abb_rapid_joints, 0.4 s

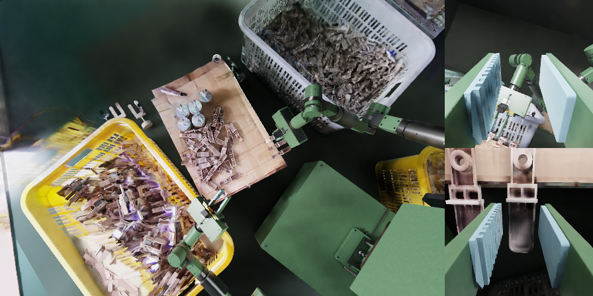R joints 125 -80 -112 -92 31 112 -37, 422 -197 342, 8 17 -98, 91 -41 0, 28. L joints -101 -84 98 -78 -124 84 72, 467 150 534, 1 -90 44, -92 16 35, 28. Camera 512 103 1309, 8 -11 -99, -80 -60 0
T_ROB_R: MoveAbsJ [124.7,-80.3,-112.3,-92.2,30.8,111.6,-37.1], vmax, fine, tool0;
T_ROB_R: g_MoveTo 27.8;
T_ROB_L: MoveAbsJ [-101.4,-83.8,97.7,-77.6,-124.4,84.3,71.9], vmax, fine, tool0;
T_ROB_L: g_MoveTo 28.3;

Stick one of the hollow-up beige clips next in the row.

T_ROB_R: MoveAbsJ [130.1,-81.9,-111.9,-92.4,31.1,117.4,-36.1], vmax, fine, tool0;
T_ROB_R: g_MoveTo 24.5;
T_ROB_L: g_MoveTo 27.9;
